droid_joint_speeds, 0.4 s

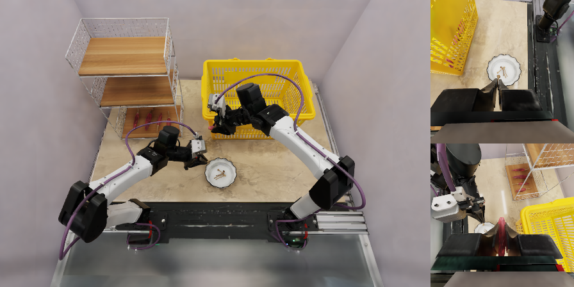R joints 37 89 85 -35 -37 -30, 286 17 259, 13 85 -51, 99 -13 5, 13. L joints -31 68 38 -7 45 29, 209 51 138, 11 -90 -43, -99 -13 1, 4. Camera -162 17 957, 48 -1 -88, 0 -100 1

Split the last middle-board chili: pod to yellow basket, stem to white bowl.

[-0.26, 0.30, 0.67, -0.46, -0.02, -0.08, 0.85, -0.62, 0.38, 0.13, 0.15, -0.76, -0.36, 0.96]
